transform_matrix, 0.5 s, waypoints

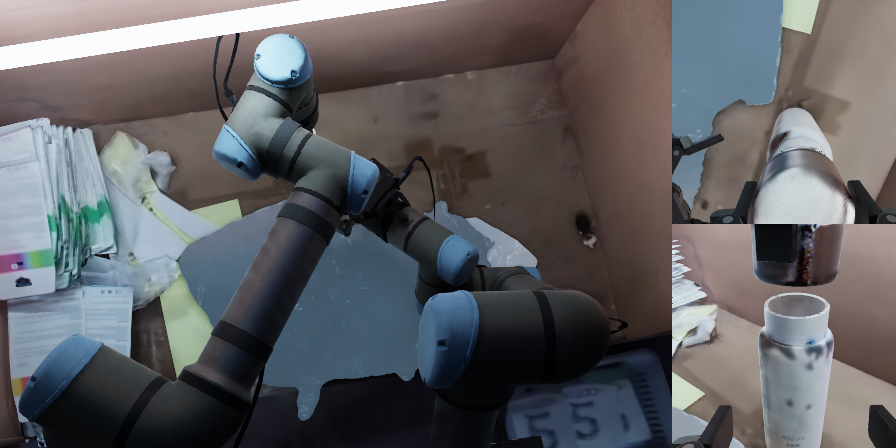R 611 -73 123, 72 59 -36, 64 -77 1, 88. L 661 -28 218, -1 0 -100, 94 34 -1, 61. Camera 224 -18 1405, 23 -4 -97, -17 -99 0
right matrix: 0.271 0.639 0.720 0.611 0.233 -0.769 0.595 -0.073 0.934 0.007 -0.358 0.123; gripper: 0.088
left matrix: -0.342 0.940 -0.005 0.661 0.940 0.342 -0.002 -0.028 0.000 -0.005 -1.000 0.218; gripper: 0.061

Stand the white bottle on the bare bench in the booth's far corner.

right matrix: 0.270 0.640 0.720 0.666 0.233 -0.768 0.596 -0.027 0.934 0.007 -0.356 0.092
left matrix: -0.343 0.939 -0.006 0.661 0.939 0.343 -0.002 -0.028 0.001 -0.007 -1.000 0.217; gripper: 0.022
